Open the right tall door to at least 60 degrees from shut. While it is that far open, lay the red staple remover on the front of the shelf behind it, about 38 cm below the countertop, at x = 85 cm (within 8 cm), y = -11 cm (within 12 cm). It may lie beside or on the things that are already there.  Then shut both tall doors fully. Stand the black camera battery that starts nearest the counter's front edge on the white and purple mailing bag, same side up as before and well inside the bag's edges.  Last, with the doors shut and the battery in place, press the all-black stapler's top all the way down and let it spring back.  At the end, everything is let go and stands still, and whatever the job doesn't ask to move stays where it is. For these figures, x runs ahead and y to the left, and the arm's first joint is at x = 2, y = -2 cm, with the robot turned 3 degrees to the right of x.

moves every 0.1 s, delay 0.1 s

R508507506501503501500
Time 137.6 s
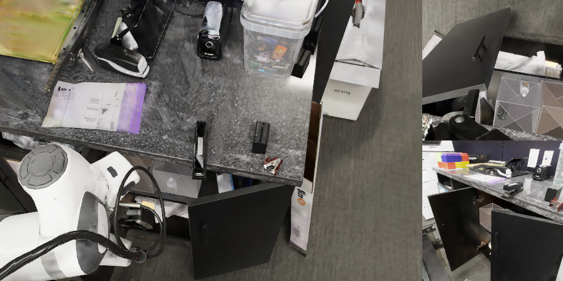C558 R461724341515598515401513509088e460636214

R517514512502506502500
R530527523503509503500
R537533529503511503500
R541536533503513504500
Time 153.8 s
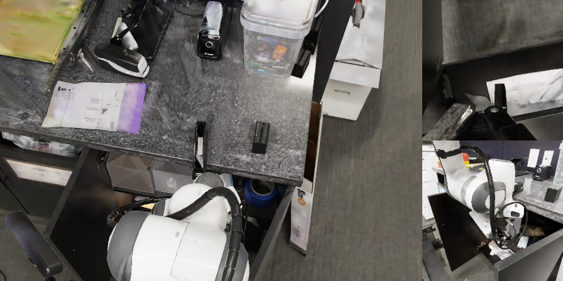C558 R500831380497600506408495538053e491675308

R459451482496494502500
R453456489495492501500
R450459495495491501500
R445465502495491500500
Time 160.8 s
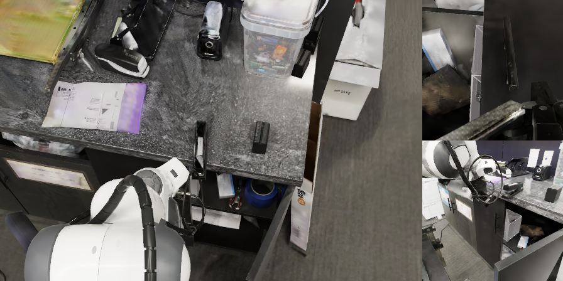C558 R478798391504594535400501510000e472656297

R555482467486500496500
R560483472487500497500
R564485479488499498500
R561487482488498498500
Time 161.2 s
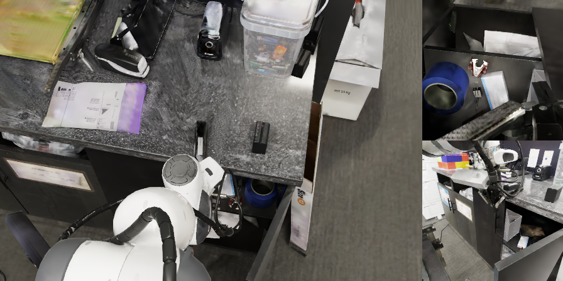C558 R501792380510598518401508510000e479649289

R560487485489498499500
R563487484489498499500
R562490481489498499500
R560494479489497499500
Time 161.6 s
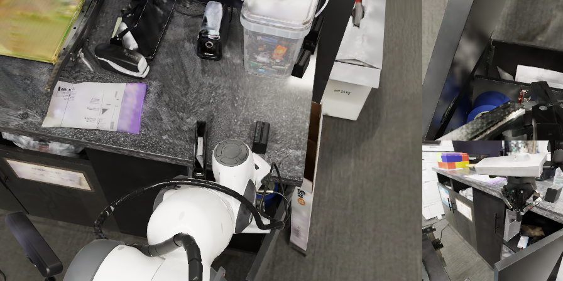C558 R528786372512599502401512506000e487648286

R558501477489495499500
R558504476490494500500
R541518483493496500500
R524531491495497500500
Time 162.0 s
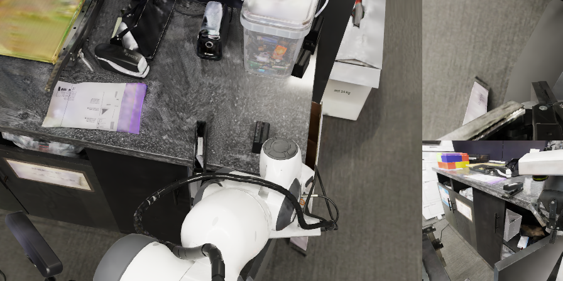C558 R552787362513598488401512498000e494652287

R503538500
R497533505
R491516507501500499500
R486506508
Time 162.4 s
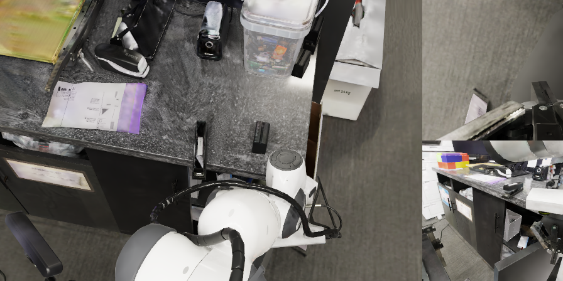C558 R553801361513598485401512495000e498659293

R483500510503501499500
R481500510504502499500
R474501515511503499500
R468502519517505499500
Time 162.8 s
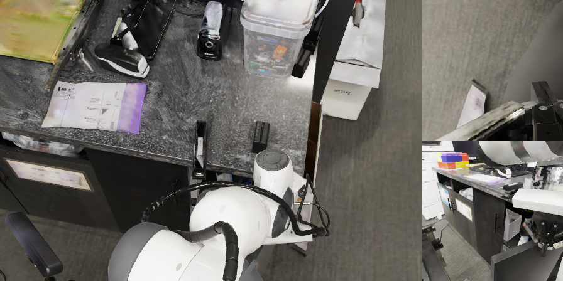C558 R546801366514599492401514499000e495658294

R464503526522506500500
R464504529523507501500
R468506536523506501500
R471509539523505500500
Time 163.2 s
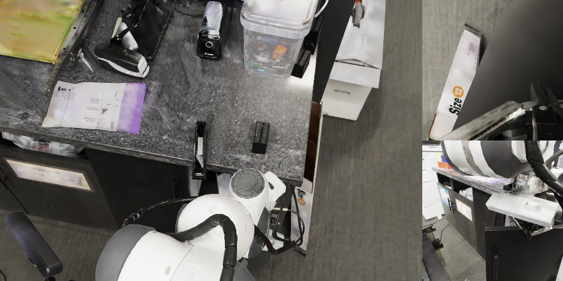C558 R532802378514596523402511513000e493658295

R477513542522505500500
R482514543521504500500
R489512540518504500500
R494510538515503500500
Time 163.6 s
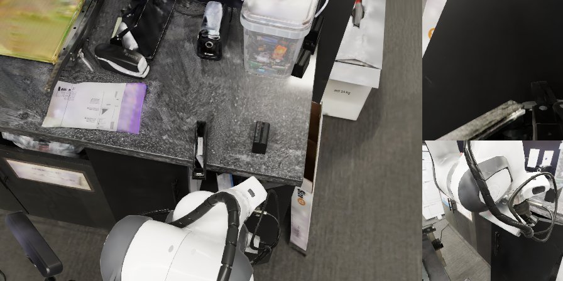C558 R525806392516587547403506521000e492666302

R496508532512503500500
R498506529511503501500
R499505523509502501500
R500505516506502500500
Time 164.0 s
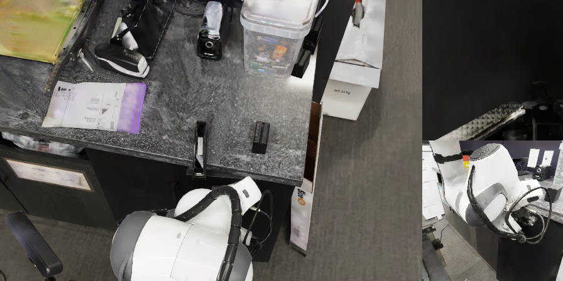C558 R523810405518577561404501527000e493678309

R501503510503501500500
R499501509
R500501507
R501502507
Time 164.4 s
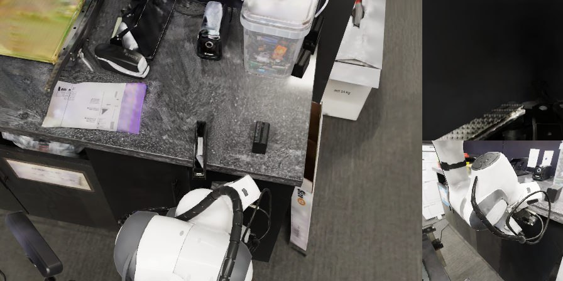C558 R523810408518576563404500528000e493681310

R501501506
R501500506
R500499506
R500499506
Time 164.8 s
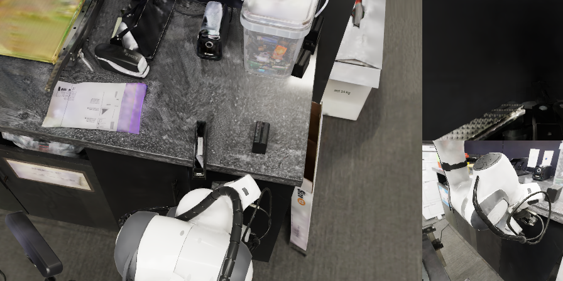C558 R523811408518576562404500528000e493681310

R500499506
R500499506
R500499506
R500499506
R501494493497499500540
R502490481493498501540
R503480463487497502540
R504472455485496503540
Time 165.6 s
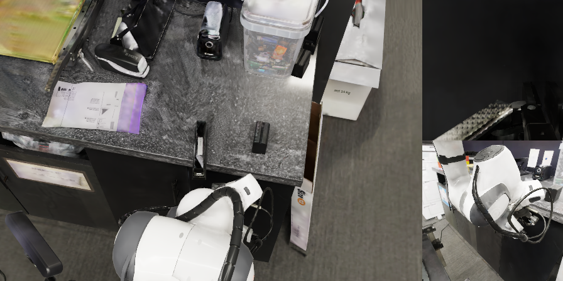C558 R524809403517580557403502526017e494675307

R505456467487497502540
R507443482489497502538
R508437493491497502529
R509437494491497502520
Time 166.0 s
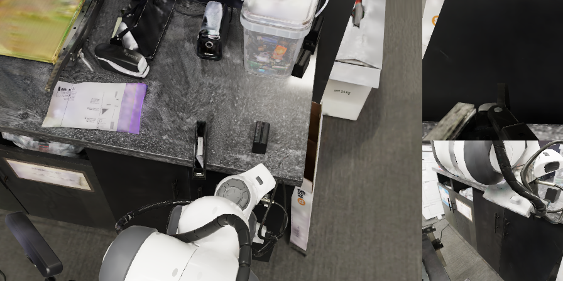C558 R528785391512590541402503521059e494654289

R513443509494498502510
R511448526495498502500
R511466546500498502500
R513482552503499502500
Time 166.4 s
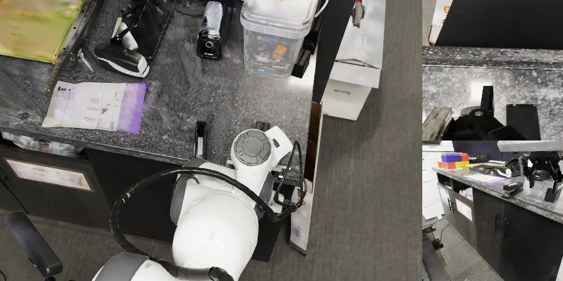C558 R532764397510593536402503518070e494647281

R510497550504499502500
R508497543503499501500
R505493530
R504496521501499501500
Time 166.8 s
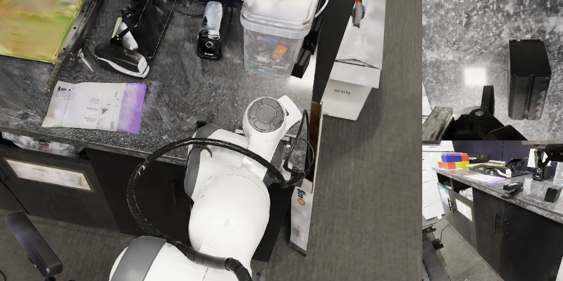C558 R536761416508591541401501517069e498654288

R503501510
R501501504
hold
hold
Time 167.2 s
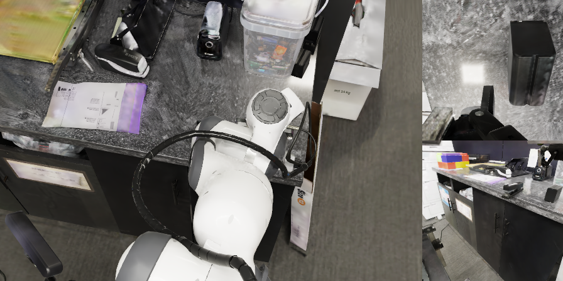C558 R537760420507591541401500517069e500657290

hold
hold
R501508504
R501517508
R503527514501501499500
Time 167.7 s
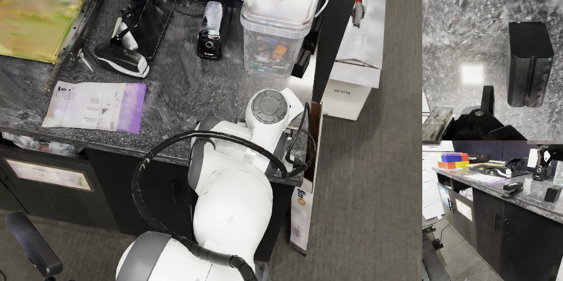C558 R537763420506591541401499517069e500659292

R504529517
R504527516
R504525516
R504519512500501500500
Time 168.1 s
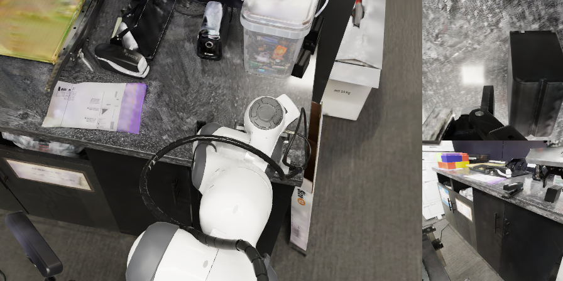C558 R538774426507591542401500517069e502666298

R502515510
R502505505
R502501503
hold
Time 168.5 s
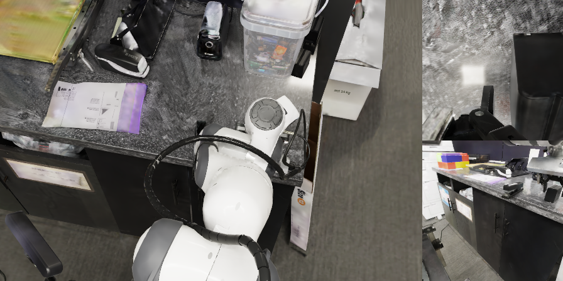C558 R538778428507591542402499518069e502671301

hold
hold
R500500501500500499460
R500500501500500500460
R500500501500500500460
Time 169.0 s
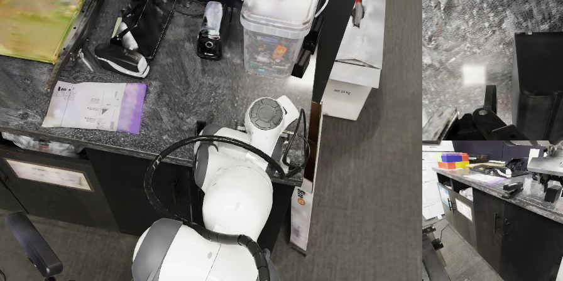C558 R538778429508591542402500518056e502671301

R501500500500500500460
R500500500500500500460
R499500500500500500460
R499500500500500500460
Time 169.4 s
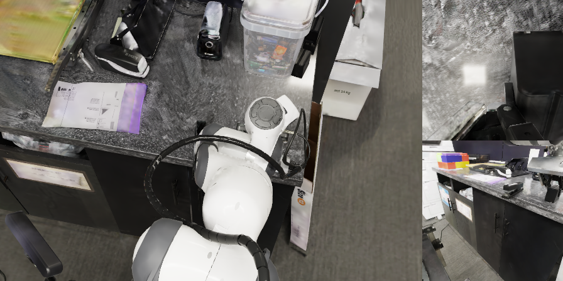C558 R539778429508591542402500518039e502671301

R499500500500500500460
R499491500
R500481500
R500470499
R500467499
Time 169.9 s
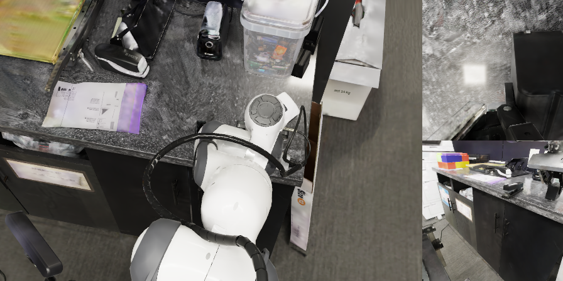C558 R539772429508591542402500518039e502669300

R499476499
R500483499
R500492499
R501495499
